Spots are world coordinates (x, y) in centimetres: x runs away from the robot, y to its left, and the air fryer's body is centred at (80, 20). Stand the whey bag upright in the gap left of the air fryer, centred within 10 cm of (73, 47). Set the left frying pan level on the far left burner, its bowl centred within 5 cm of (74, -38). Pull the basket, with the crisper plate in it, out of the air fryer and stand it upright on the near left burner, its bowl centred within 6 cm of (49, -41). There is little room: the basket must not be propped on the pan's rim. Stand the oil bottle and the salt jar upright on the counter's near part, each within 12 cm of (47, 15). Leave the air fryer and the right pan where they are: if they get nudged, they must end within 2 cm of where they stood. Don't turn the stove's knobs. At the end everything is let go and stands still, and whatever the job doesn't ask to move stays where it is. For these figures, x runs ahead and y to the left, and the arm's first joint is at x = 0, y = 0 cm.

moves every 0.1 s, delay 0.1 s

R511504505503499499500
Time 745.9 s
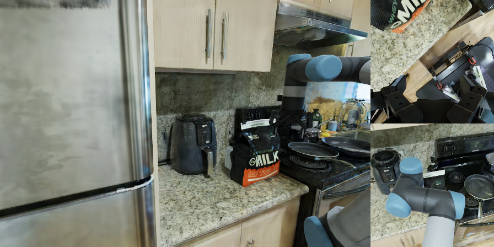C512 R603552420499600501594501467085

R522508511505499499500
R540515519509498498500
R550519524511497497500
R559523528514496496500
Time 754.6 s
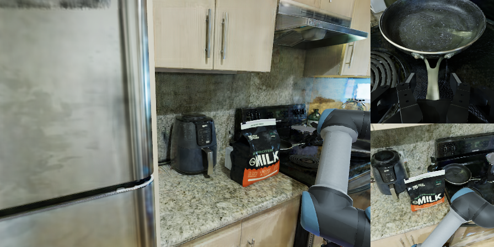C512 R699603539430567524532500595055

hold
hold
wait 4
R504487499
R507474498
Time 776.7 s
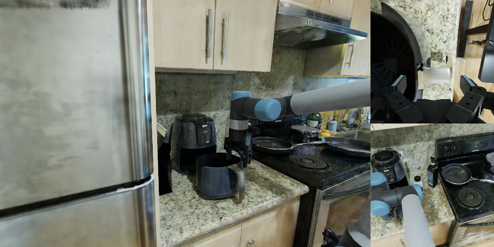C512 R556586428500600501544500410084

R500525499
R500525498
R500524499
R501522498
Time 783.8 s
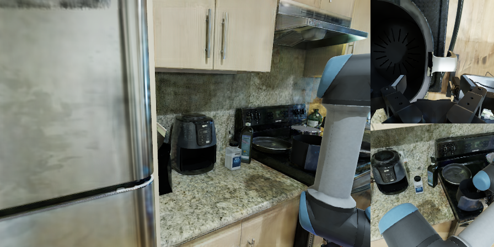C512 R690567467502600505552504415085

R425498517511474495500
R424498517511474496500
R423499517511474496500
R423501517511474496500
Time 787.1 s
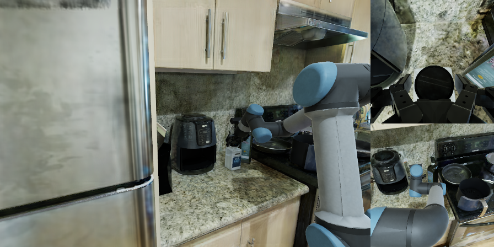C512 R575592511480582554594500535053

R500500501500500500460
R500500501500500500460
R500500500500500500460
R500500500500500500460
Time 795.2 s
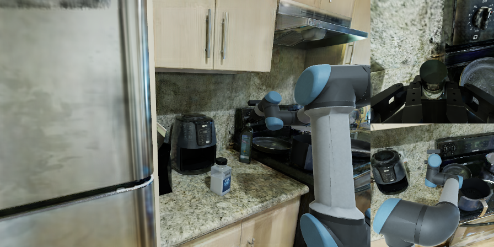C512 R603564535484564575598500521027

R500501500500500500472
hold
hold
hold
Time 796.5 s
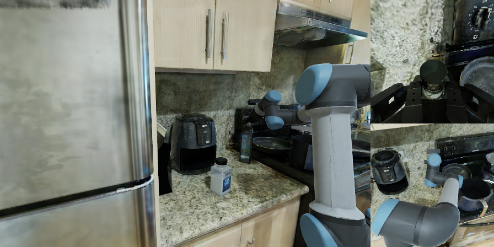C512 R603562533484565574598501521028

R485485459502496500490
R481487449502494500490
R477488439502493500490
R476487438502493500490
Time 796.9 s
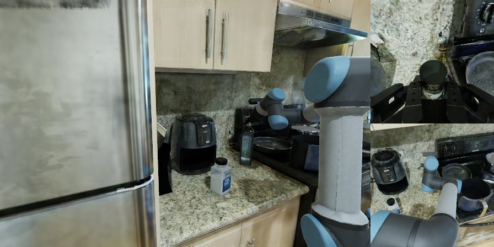C512 R597560516479566573596501527028

R476489436502493500490
R476489436502493500490
R477490436502493500490
R476491436502493500490
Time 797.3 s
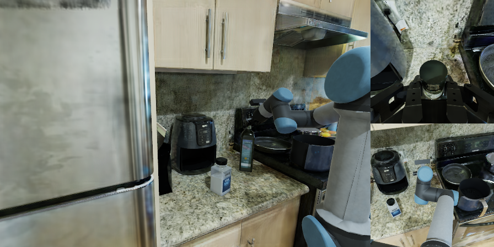C512 R588559493473566571594501535027

R477493436502493500490
R476493435502493500490
R477494436502494500490
R477495437502494500490
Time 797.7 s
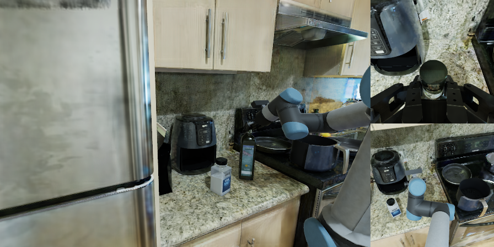C512 R580559469468566568591500542027

R480496444502494501490
R482496451502494501490
R488500468502496500490
R492505479
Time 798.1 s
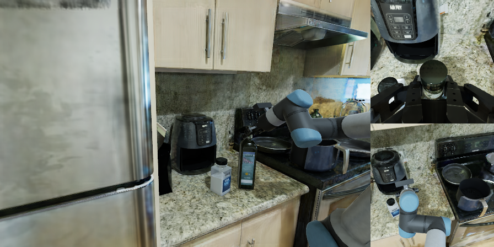C512 R574560453463565567588501548027

R496508492
R498509496
R499503500
hold
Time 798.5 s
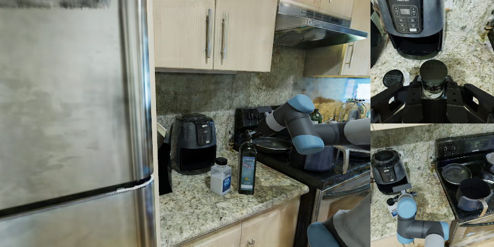C512 R573564449463564567587499549028

hold
hold
R500500499500500501532
R500500500500500501532
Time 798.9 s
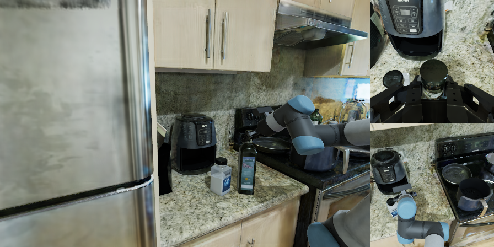C512 R573564449463564567587499549028

R500500500500500500532
R500499500500500500524
R500499500500500500512
hold
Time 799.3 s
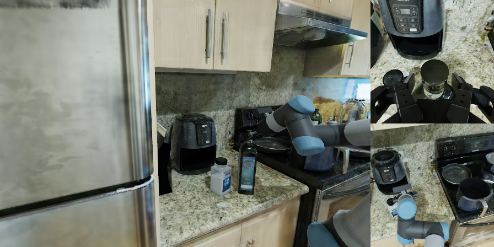C512 R573564449463564567587500549059

hold
R504492493
R508485486
R514475475
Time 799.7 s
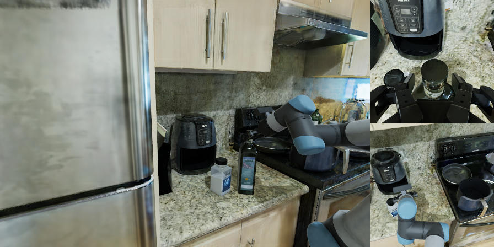C512 R574562447463564567587500549059

R517470471
R515472474
R511478481
R505489491
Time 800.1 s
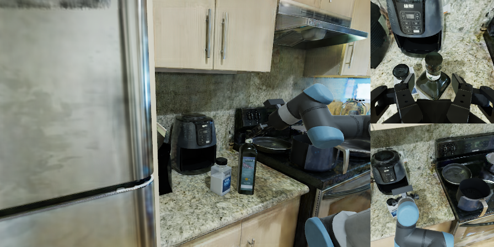C512 R578554438463564567587500549059

R503494496
hold
hold
hold
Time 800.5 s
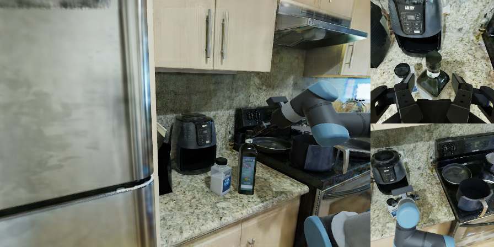C512 R580552437463564567587500549059

hold
hold
hold
hold
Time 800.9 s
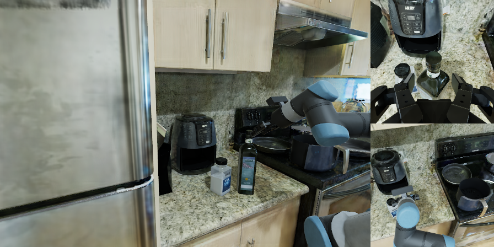C512 R580552437463564567587500549059

hold
hold
hold
hold
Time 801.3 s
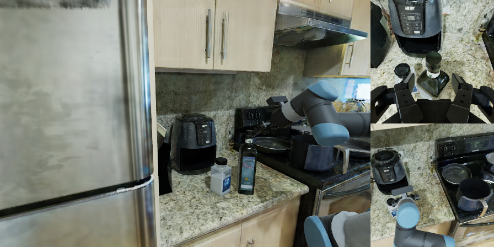C512 R580552437463564567587500549059

hold
hold
hold
hold
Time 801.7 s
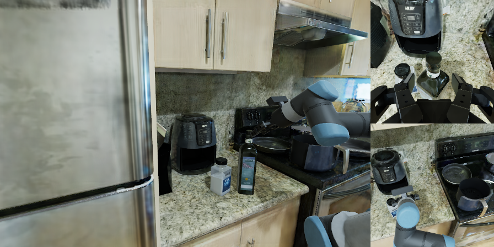C512 R580552437463564567587500549059

done
